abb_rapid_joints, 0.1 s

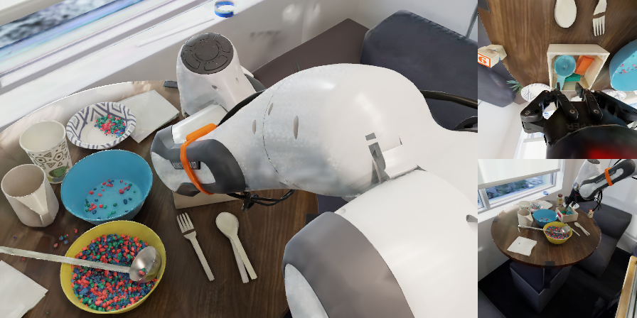R joints -1 18 -13 -113 -7 154 22, 683 -176 99, 34 -20 -92, 49 87 -1, 43. Camera 130 184 787, 53 -41 -74, -63 -78 -2
MoveAbsJ [-1.4,18.3,-12.6,-112.9,-7.2,153.9,22.1], vmax, fine, tool0;
g_MoveTo 43.4;

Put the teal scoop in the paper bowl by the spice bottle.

MoveAbsJ [-2.4,21.8,-12.0,-110.8,-5.7,155.7,20.9], vmax, fine, tool0;
g_MoveTo 43.8;
